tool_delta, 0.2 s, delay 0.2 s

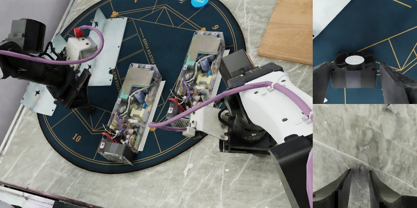R -2 685 260, -25 97 2, 11 1 99, 21. L -407 644 437, 33 91 25, 61 0 -80, 62. Camera 701, -27 83 48, 95 31 0

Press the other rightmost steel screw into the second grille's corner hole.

R499500493499500500499 L499500502500500500480
